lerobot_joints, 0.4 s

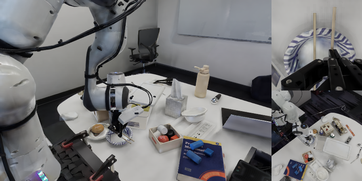R joints 4 39 -2 -142 -44 182 -46, 395 79 64, 0 0 -100, -100 -3 0, 3. Camera -17 -461 649, 63 64 -44, 70 -71 -2
{"j1.pos": 3.9, "j2.pos": 39.5, "j3.pos": -1.7, "j4.pos": -142.3, "j5.pos": -44.1, "j6.pos": 181.8, "j7.pos": -46.1, "grip.pos": 4}

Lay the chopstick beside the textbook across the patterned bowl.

{"j1.pos": 4.9, "j2.pos": 41.5, "j3.pos": -3.3, "j4.pos": -141.4, "j5.pos": -43.8, "j6.pos": 183.5, "j7.pos": -45.5, "grip.pos": 0}
